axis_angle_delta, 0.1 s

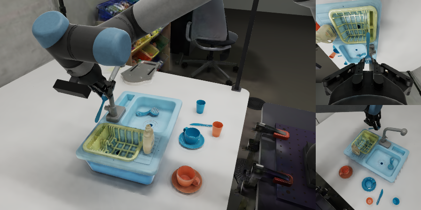R 676 44 244, 1 -50 -87, 100 3 -1, 21. Camera 282 541 642, 31 -75 -59, -92 -39 0

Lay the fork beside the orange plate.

position: -1.2 1.0 2.3; rotation: 0.03 0.17 0.99 0.4; gripper: 0.0
